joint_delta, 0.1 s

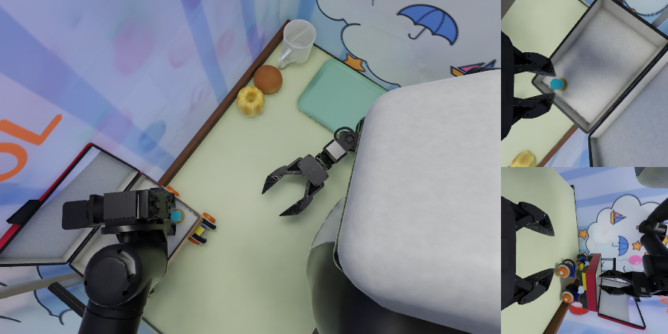R joints 35 -24 14 -105 -2 -24 50, 189 2 99, 28 95 -17, 96 -28 0, 69. L joints -65 57 -76 -126 161 -18 90, 365 167 188, 0 0 -100, 64 -77 0, 34. Camera 200 85 871, 12 -17 -98, -82 -58 0

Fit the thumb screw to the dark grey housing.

R500500500500500500500501
